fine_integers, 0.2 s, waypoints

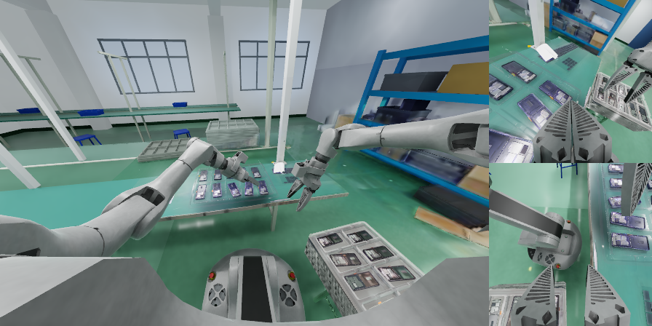R 260 -208 69, -7 33 -94, 98 22 0, 81. L 372 -35 93, 25 -67 -69, -75 -59 30, 0. Base. Camera -237 22 586, 86 2 -51, 1 -100 -2
25978,-20771,6927,-17857,-22232,-3155,8051,37169,-3539,9307,22724,-9450,7141,0,0,0,0

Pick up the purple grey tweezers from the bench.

26002,-20773,6948,-17860,-22230,-3143,8030,37169,-3530,9289,22728,-9450,7141,0,901,424,-27
